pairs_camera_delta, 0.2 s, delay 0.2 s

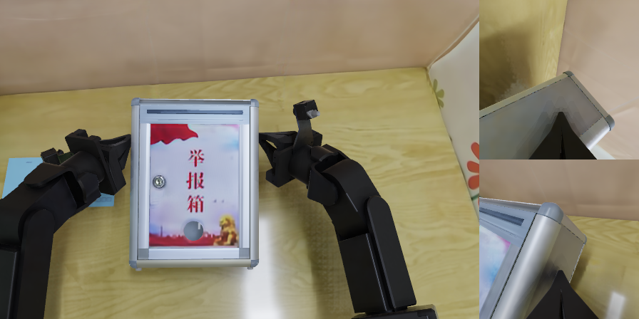R 40 -36 704, -65 -43 63, 76 -35 55, 0. L -193 -36 689, 45 -52 73, -14 -84 -52, 0. Camera 764, 5 -37 -93

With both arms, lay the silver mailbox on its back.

R: position x=-41 y=+21 z=+25 rotation rx=+0.2 ry=-3.4 rz=-3.1 | L: position x=+35 y=+20 z=+30 rotation rx=-1.4 ry=+3.0 rz=+2.3 grip=+1
